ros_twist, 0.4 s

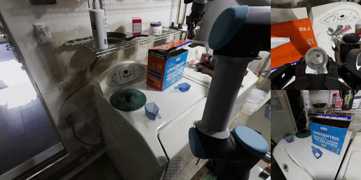R 559 -361 406, 24 -25 -94, -17 -96 22, 39. Camera 19 537 564, 65 -51 -57, -61 -79 1

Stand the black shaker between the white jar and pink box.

twist: {linear: {x: 0.254, y: 0.118, z: 0.011}, angular: {x: 0.16, y: -0.33, z: 0.06}}
gripper: {position: 0.000}
